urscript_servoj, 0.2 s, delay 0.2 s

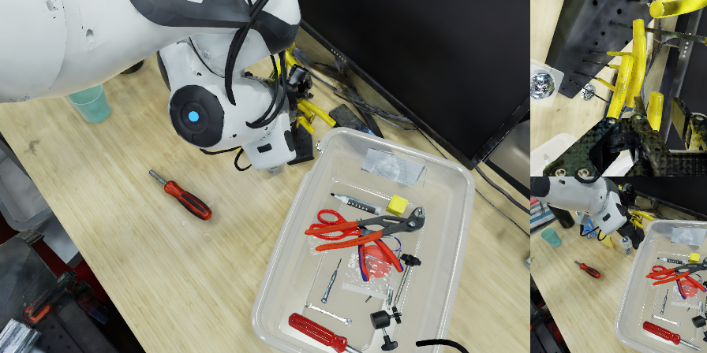R joints -3 25 9 -109 125 181 -42, 699 3 165, 69 9 -71, 71 11 70, 30. Camera 309 -282 813, 33 32 -89, 69 -72 0
servoj([-0.0467, 0.4349, 0.1609, -1.9005, 2.1853, 3.1627, -0.7255])
rq_move(167)

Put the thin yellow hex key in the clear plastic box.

servoj([-0.0391, 0.4574, 0.1523, -1.8805, 2.1902, 3.1655, -0.7305])
rq_move(166)
